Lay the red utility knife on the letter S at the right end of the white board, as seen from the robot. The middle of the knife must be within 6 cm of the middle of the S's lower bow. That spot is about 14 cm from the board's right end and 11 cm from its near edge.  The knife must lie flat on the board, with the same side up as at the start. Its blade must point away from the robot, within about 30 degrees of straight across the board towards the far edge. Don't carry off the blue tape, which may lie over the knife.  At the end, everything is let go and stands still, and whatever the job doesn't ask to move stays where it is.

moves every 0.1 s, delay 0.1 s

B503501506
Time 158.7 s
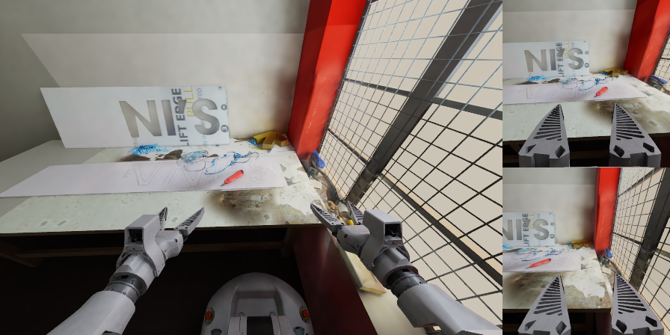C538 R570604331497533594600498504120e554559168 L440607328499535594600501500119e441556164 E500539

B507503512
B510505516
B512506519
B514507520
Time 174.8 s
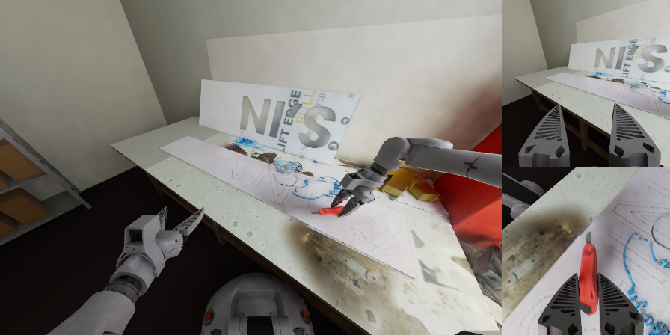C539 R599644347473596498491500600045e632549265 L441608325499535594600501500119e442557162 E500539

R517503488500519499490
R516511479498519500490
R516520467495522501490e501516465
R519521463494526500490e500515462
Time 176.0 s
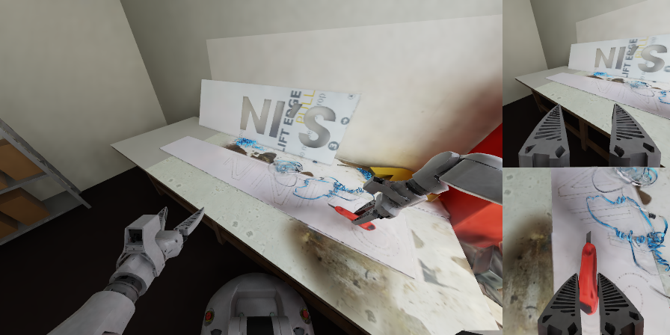C539 R616644338479596518566500575045e632561241 L441608325499535594600501500119e442557162 E500539

R514505489499519499490
R514505489499519499490
R512501492500518500490
R510501493500518500490
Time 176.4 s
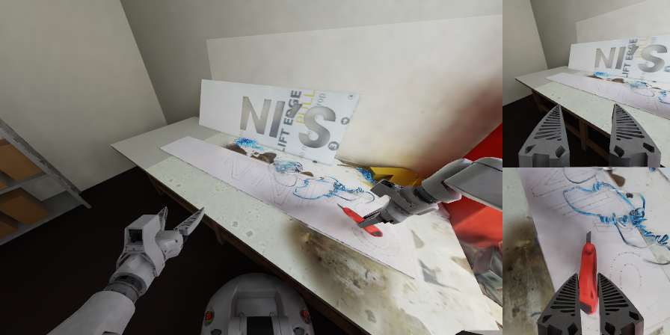C539 R623645334486597522584500554045e630565237 L441608325499535594600501500119e442557162 E500539

R511501494500519500490
R510500495501519500490
R517502490499519498490
R519505486498521498490e510473493
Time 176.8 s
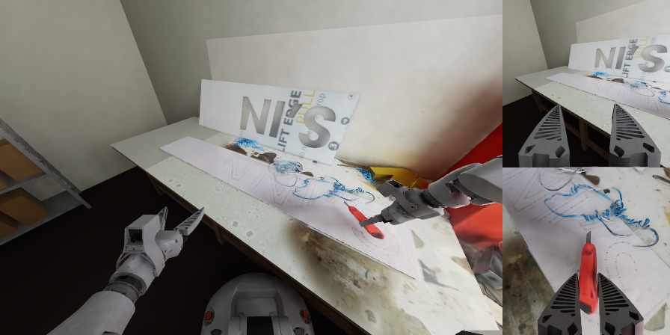C539 R625644333489596526594502533045e630565236 L441608325499535594600501500119e442557162 E500539

R520505485498523498490e506482493
R520506486498524498490e502495493
R520506487498525498490
R519506490499525498490
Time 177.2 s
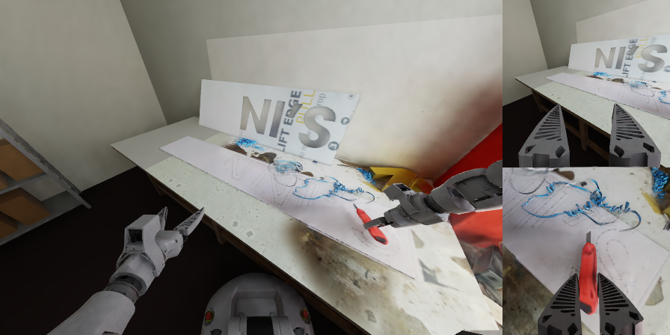C539 R630645329496596527600501508045e632560233 L441608325499535594600501500119e442557162 E500539

R516506492500524499490e501493487
R516508494500523499490e504486485
R516515487498520498490
R511514490498519499490
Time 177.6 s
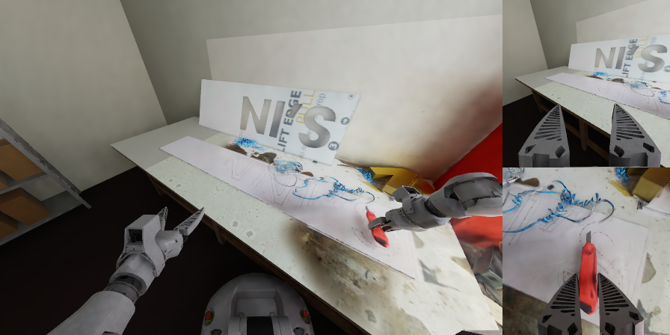C539 R635647327505596527597501477045e632560229 L441608325499535594600501500119e442557162 E500539

R507513492499518499490
R506508495499511499490
R502508497499504500490e503490497
R502508497e503489498
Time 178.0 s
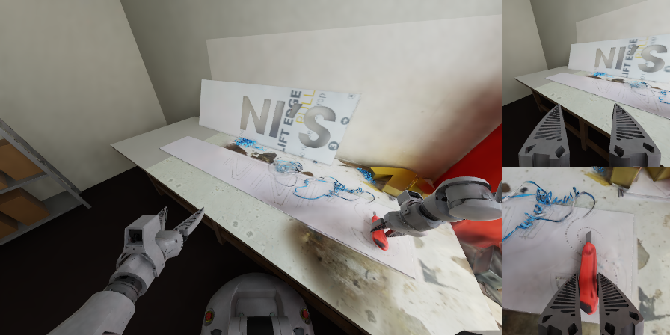C539 R637650325510596525591501459045e632559227 L441608325499535594600501500119e442557162 E500539

R502509496
R504508498
R503506498
R503506499
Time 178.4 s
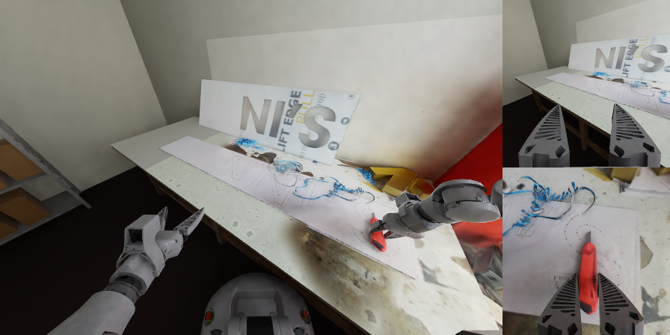C539 R637652325510597524591501458045e632557227 L441608325499535594600501500119e442557162 E500539

R503507499
R503505499
R504502500
R503501500
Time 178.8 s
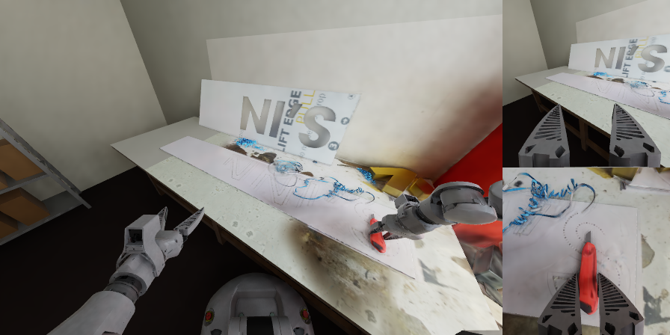C539 R637654324510597524591501458045e632557227 L441608325499535594600501500119e442557162 E500539

R503501500
R503501500
R503501500
R502501500
R502501500
hold
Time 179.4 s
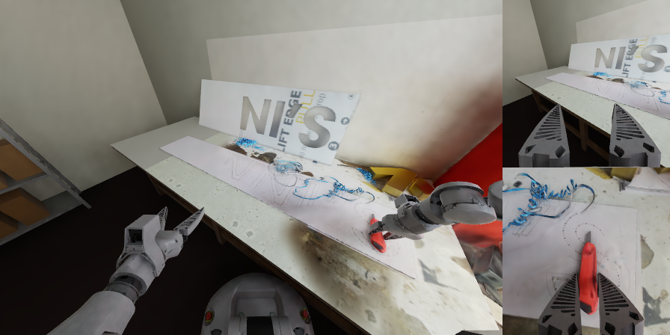C539 R637654325510597524591501458045e632557227 L441608325499535594600501500119e442557162 E500539

hold
hold
hold
R500500500500500500526
R500500500500500500526
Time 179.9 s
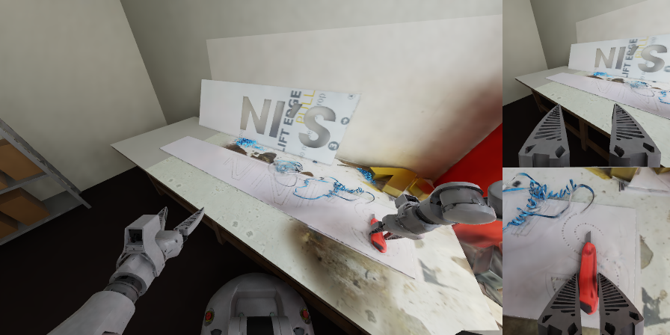C539 R638654325511597524591500458046e632557227 L441608325499535594600501500119e442557162 E500539

R500500500500500500524
R500500500500500500505
hold
hold
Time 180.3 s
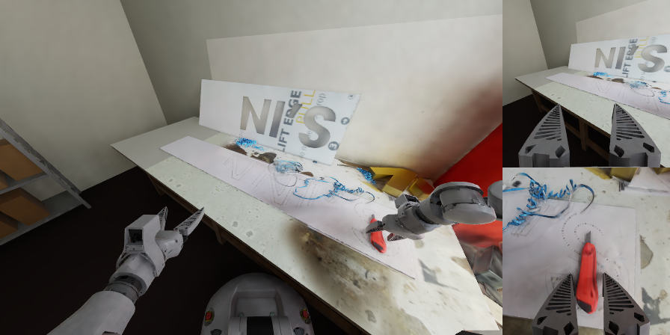C539 R638654325511597524591500458070e632557227 L441608325499535594600501500119e442557162 E500539

hold
R500489500
R499478500
R495464495500500500511
R494453492500500500511
R494450489499499501516e506472494
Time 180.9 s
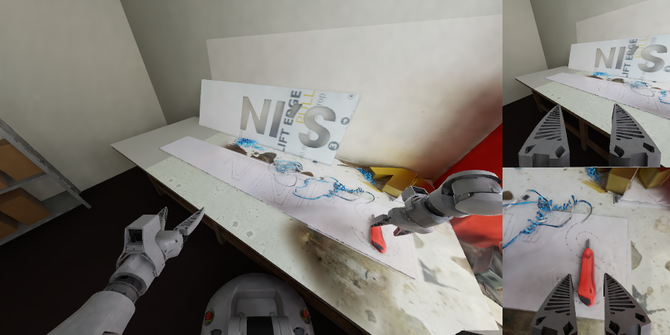C539 R638642325512596525590500457077e633555226 L441608325499535594600501500119e442557162 E500539

R495451489498499501512e510453494
R493482484496499500506
R493508484495499500500
R497505494
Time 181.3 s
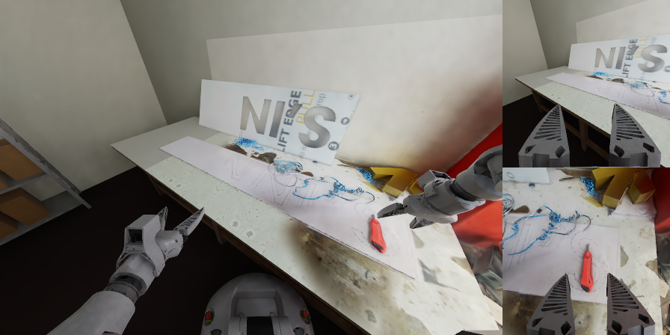C539 R637626323512596525591500458090e635544225 L441608325499535594600501500119e442557162 E500539

R499501498
hold
hold
hold
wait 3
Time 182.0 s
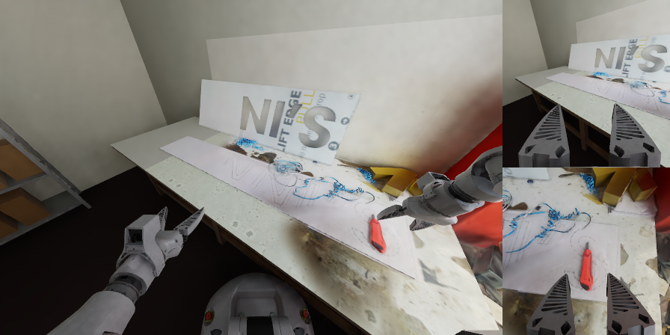C539 R637627322512596524591500458090e635544224 L441608325499535594600501500119e442557162 E500539

hold
hold
hold
hold
